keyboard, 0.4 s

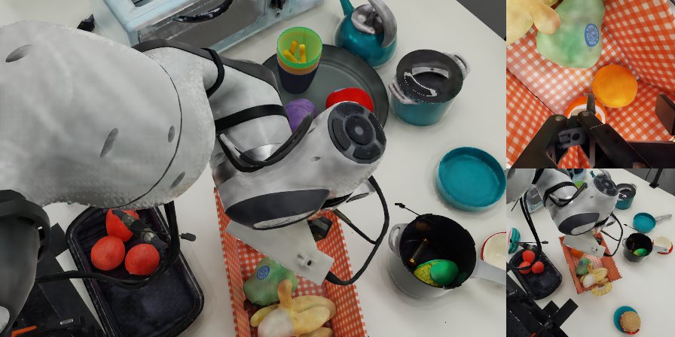R 22 868 351, -24 96 10, -86 -26 44, 62. Camera 960, 0 89 45, 100 0 0

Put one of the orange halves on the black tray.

> a8 f38 w3
